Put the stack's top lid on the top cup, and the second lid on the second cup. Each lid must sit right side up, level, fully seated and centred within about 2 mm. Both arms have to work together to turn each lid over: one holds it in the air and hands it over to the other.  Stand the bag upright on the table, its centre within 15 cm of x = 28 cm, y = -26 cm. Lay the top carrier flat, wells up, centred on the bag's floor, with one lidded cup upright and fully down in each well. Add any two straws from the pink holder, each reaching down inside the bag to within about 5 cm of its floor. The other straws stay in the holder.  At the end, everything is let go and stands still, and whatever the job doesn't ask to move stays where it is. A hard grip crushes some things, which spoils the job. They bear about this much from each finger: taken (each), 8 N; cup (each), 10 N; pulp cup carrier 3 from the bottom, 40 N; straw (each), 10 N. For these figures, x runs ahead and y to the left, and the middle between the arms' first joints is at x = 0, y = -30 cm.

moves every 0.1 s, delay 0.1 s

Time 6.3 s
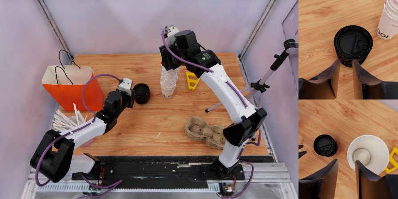C559 R518658393454553571584500554027 L479703380539528588591499460020

L502490502504500499500
L502492501504500500500
L501494500
L500495500
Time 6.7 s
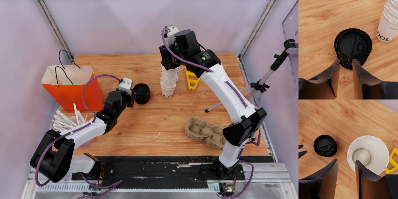C559 R518659393454553571584500554027 L480701380539525589591500460020

L499497500
L499498500
hold
L500500507
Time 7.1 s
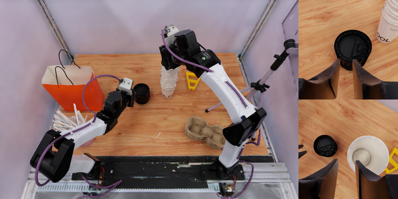C559 R518658393454553571584500554027 L480701380539524589591501460020

L500501514
L500504528
L502506539
R497503506501501501500 L503501549
R494506511 L507494548503503497500
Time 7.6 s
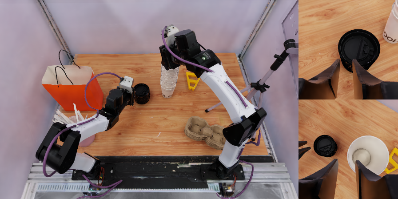C559 R518658393454553571584500554027 L478705386536528589592502462020

R494506512 L508489536504504497500
R492512515 L508494527504504497500
R492513515503501502500 L507499520503504498500
R494509514504501503500 L506502518502503498500
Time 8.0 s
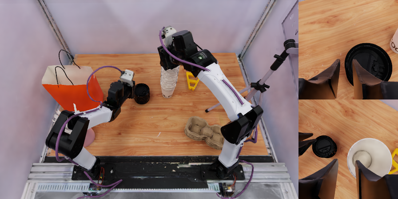C559 R516662396454554571584500554027 L479707396537526589592501461020

R496514510503501502500 L504504514502503498500
R498514506 L504502512503502498500
R499513504 L504501510503502498500
R500510502 L504503508502502498500
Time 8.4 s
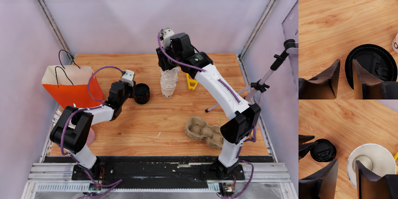C559 R515667398454554571584500554027 L480710398538525589592501461020

R500506501 L503506506
R501504500502501502500 L502508505
R501502499503500502500 L502511504
R502499499503501502500 L501512502
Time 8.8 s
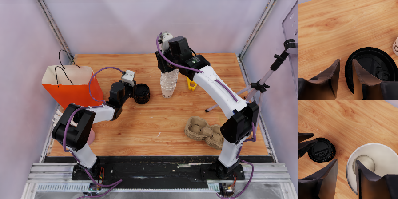C559 R515671399455554571584500554027 L480710400538523590592501461020

R502497498503501502500 L501511501
R503492497503501503500 L500510501
R503491497503500503500 L500508501
R503491496503500502500 L500509501
